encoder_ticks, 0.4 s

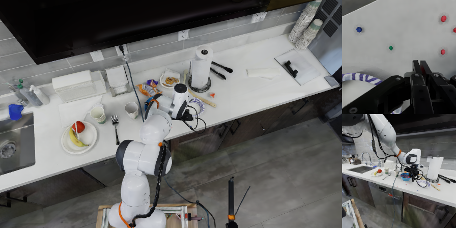R joints -9 23 -10 -107 6 133 -18, 612 -209 73, 4 -2 -100, 11 99 -1, 6. Camera -52 -147 1360, 47 -1 -88, -1 -100 0
1943,2312,1929,829,2119,3566,1849,6

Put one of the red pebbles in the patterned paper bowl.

1897,2438,1929,1043,2139,3468,1812,0
